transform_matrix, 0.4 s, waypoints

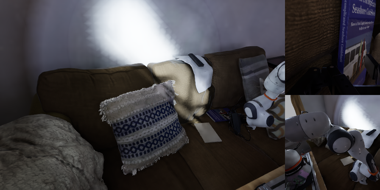R 611 -278 161, 78 -8 -62, 62 -3 78, 47. Camera -15 762 994, 76 -33 -56, -36 -93 7
matrix: 0.075 0.623 0.778 0.611 0.997 -0.026 -0.075 -0.278 -0.027 0.782 -0.623 0.161; gripper: 0.047

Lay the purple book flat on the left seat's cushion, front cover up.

matrix: 0.073 0.618 0.783 0.612 0.997 -0.044 -0.058 -0.275 -0.002 0.785 -0.620 0.192; gripper: 0.000
